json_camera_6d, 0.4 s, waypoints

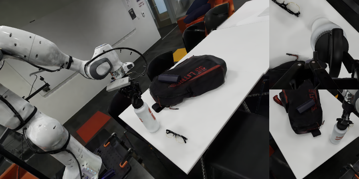R 8 49 838, 49 75 45, -85 28 45, 45. Camera 681, -48 -76 -44
{"arm": {"position": [0.008, 0.049, 0.838], "rotation": [-0.216, 0.599, -0.771, -0.846, 0.279, 0.454], "gripper": 0.045}}

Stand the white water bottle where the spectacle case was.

{"arm": {"position": [-0.002, 0.034, 0.829], "rotation": [-0.221, 0.592, -0.775, -0.848, 0.276, 0.452], "gripper": 0.083}}
